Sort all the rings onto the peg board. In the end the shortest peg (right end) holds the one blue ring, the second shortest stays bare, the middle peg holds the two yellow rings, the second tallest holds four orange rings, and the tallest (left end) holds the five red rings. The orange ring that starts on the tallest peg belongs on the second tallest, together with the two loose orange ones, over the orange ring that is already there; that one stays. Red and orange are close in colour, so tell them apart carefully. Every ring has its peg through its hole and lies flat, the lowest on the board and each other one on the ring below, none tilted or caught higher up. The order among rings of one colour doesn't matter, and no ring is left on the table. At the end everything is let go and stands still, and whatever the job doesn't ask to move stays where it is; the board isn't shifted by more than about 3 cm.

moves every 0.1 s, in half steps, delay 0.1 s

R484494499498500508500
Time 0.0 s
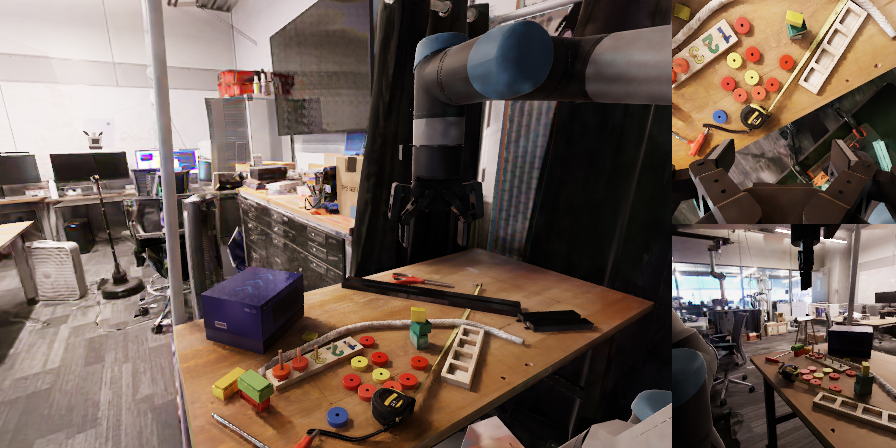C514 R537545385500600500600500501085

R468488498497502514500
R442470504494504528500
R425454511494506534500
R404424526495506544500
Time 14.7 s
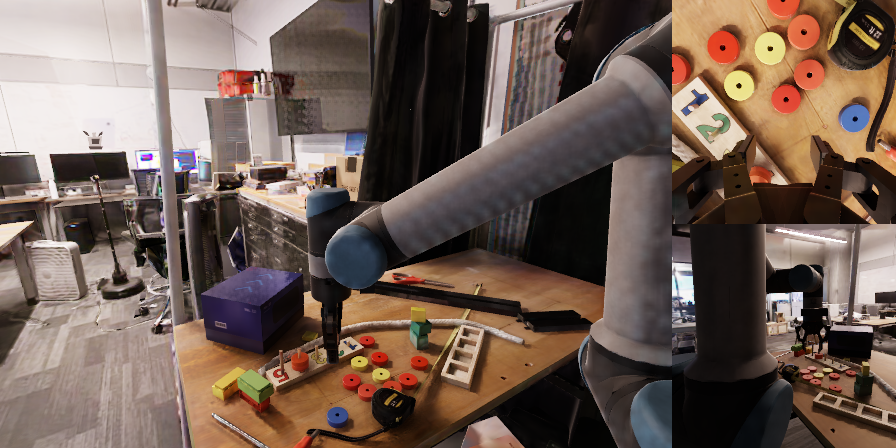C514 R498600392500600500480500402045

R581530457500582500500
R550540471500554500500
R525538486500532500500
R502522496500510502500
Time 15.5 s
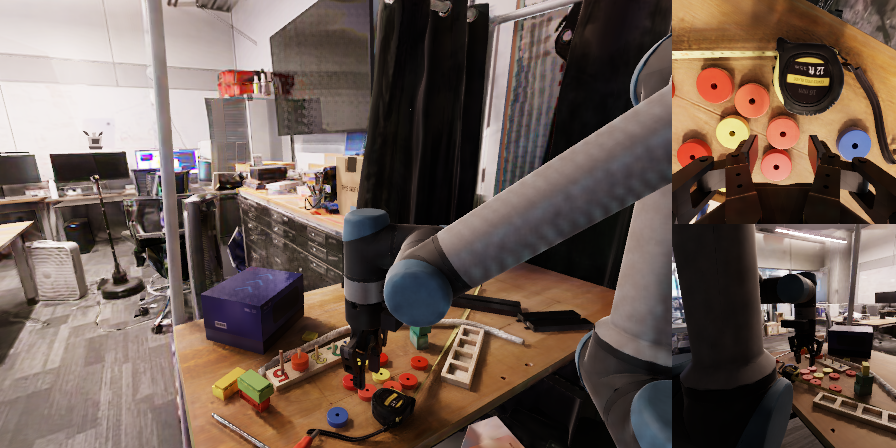C514 R509608386500600499443500418045

R500514498
R502528498
R502540498
R502540500
R500528500
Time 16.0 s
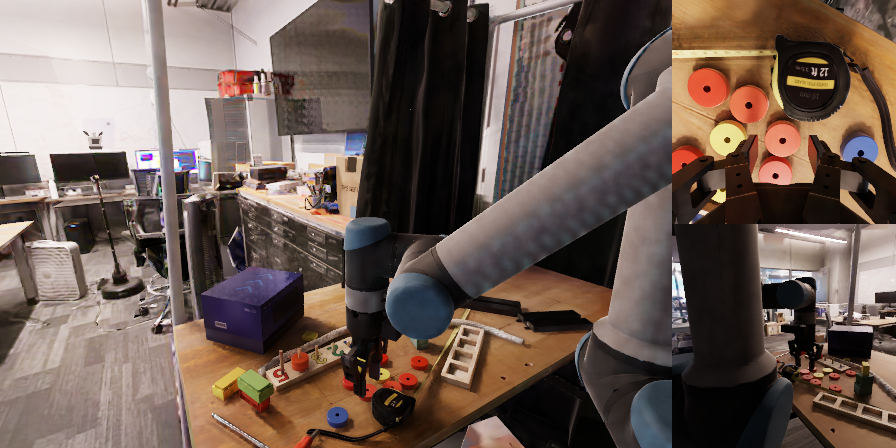C514 R510614386500600500443499418045

R500516500
R500504500500500500460
R500500500500500500460
R500500500500500500460
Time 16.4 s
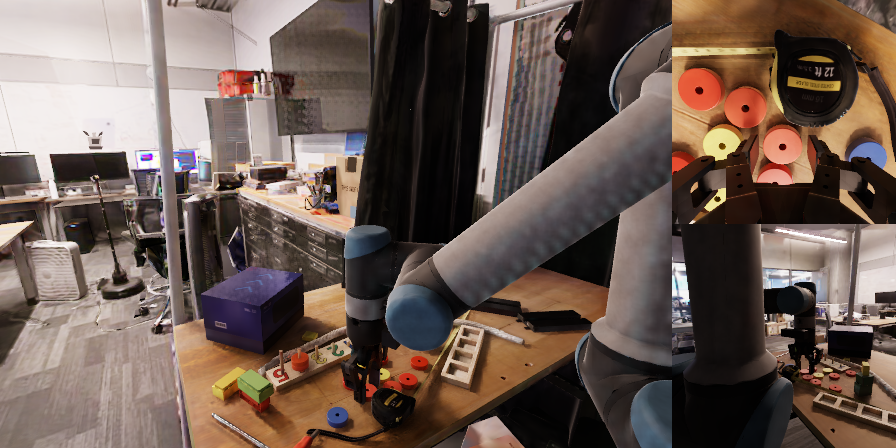C514 R510616386500600500443499418033

R500500500500500500467
R500500500500500500467
R500500500500500500467
R500478500
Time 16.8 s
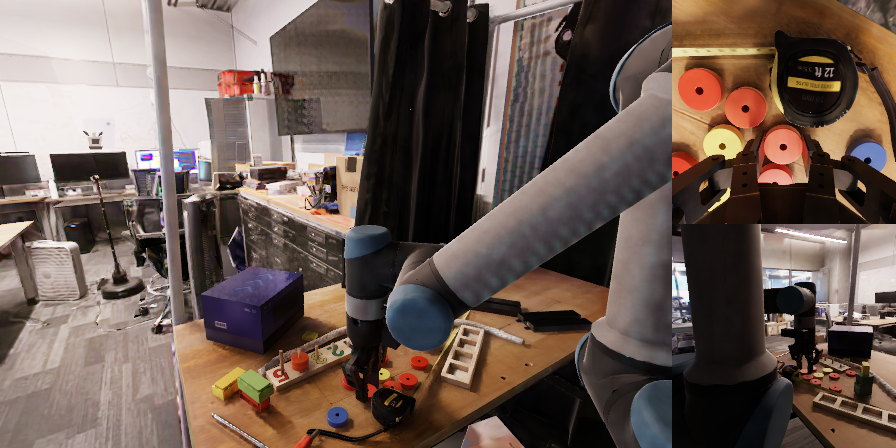C514 R510616386500600500443499418033

R498456502
R486424507500492500490
R475408512502482500490
R456410523502460500490
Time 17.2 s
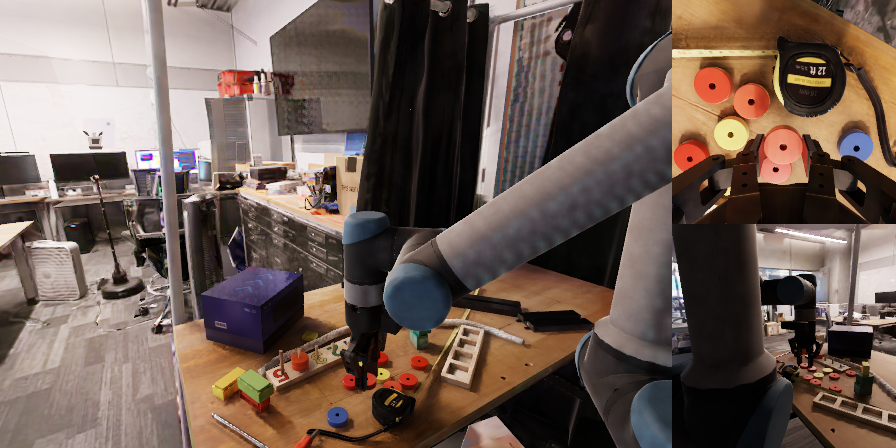C514 R508605386500600499447500415033

R444424531500446500490
R425452539500430500490
R419470545500426502490
R415490547500420502490
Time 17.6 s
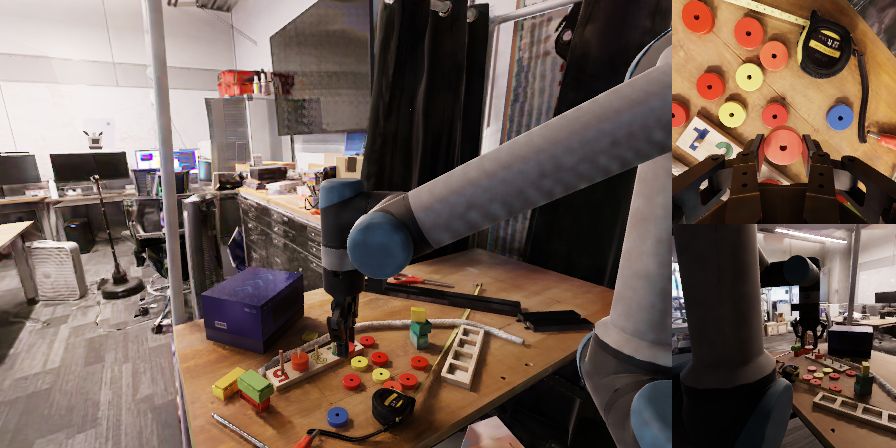C514 R498595392500600500477500403033

R415496549500418500490
R417504545500420500490
R419506545500424500490
R442512532500434500490
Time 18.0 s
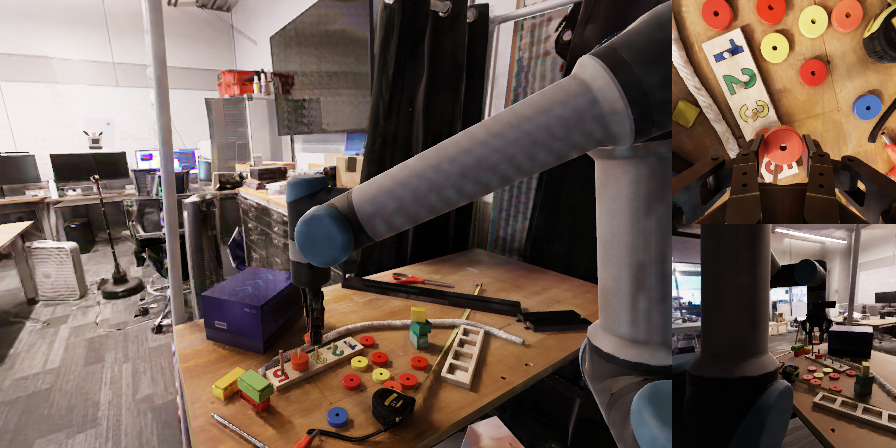C514 R481595401500600500533500406033

R461516522500440500490
R485520509500466500490
R492520507500486500490
R498516504
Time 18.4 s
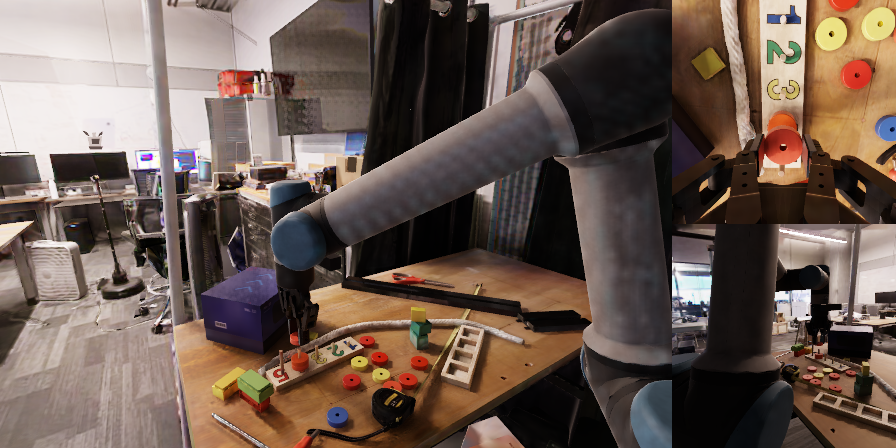C514 R476598403500600500556500417033

R500516502
R500510502
R502506502
R500502502
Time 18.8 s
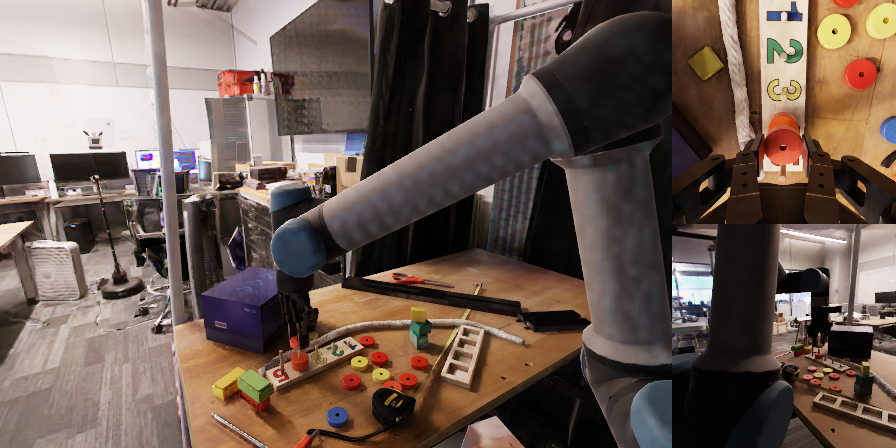C514 R476600403500600500556500417033

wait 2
R502508500
R502512500
R502514500
R500512500
R500512500
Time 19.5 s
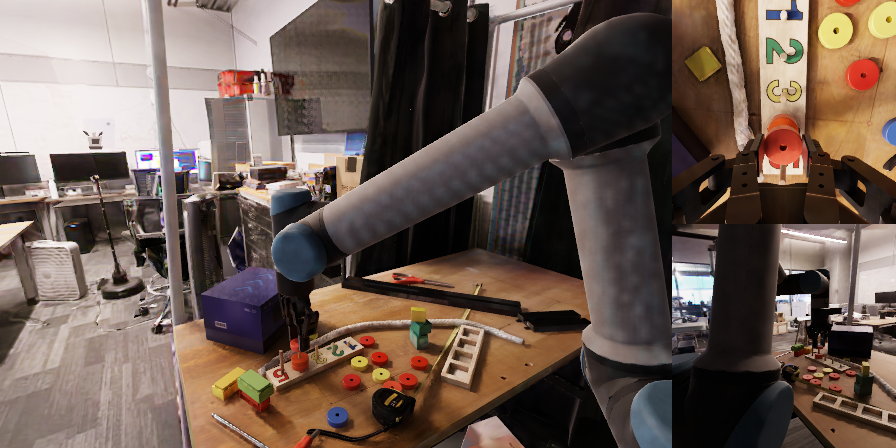C514 R476601403500600500556500417033

R500510500
R502508500
R502508500
R502508500
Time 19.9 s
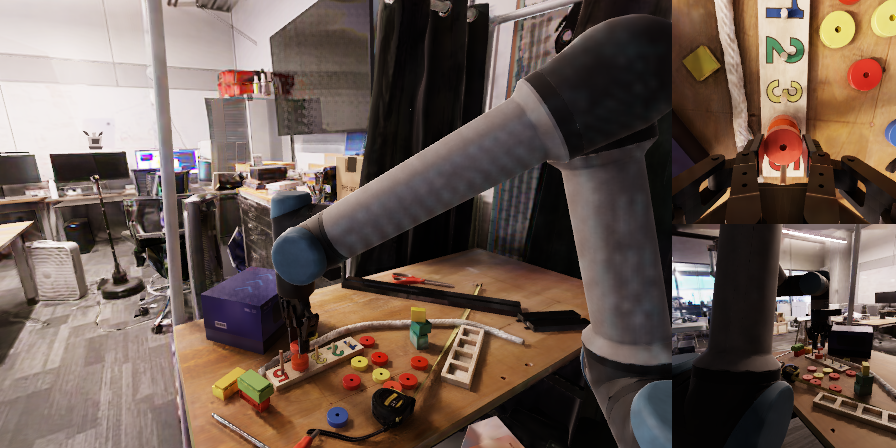C514 R476603403500600500556500417033

R500506500
hold
hold
R500514500
R500526500
